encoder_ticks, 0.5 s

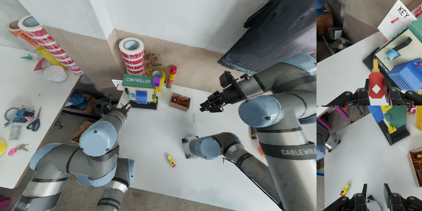R joints -87 -49 -121 -101 123 -48, 203 -281 327, -3 55 -84, 76 -53 -37, 33. L joints -106 -43 -143 -51 98 -51, 273 129 248, 57 -2 -82, 50 -78 36, 27. Camera 69 6 762, 37 -13 -92, -15 -99 7
1053,1495,668,904,3451,1500,33,847,1561,422,1471,3158,1463,27

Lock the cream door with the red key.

1053,1495,668,904,3451,1500,33,956,1565,391,1541,3054,1137,0
